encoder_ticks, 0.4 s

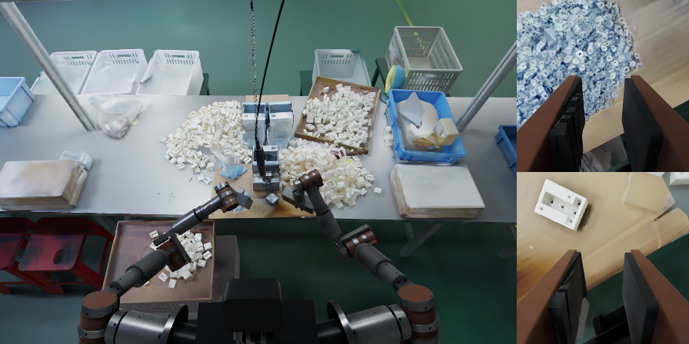R joints -47 90 75 -86 0 119 56, 531 -191 68, 21 -13 -97, -53 -85 0, 20. L joints -133 -96 137 -83 -19 97 -36, 560 79 73, 30 -17 -94, -47 -88 1, 19. Camera -118 -21 1311, 56 1 -83, -1 -100 -2
1513,3074,2901,1074,2046,3401,2688,20,531,959,3612,1105,1833,3156,1642,19

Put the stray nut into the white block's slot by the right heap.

1582,3197,2893,1295,1990,3291,2749,19,560,1029,3539,1056,1845,3201,1559,19
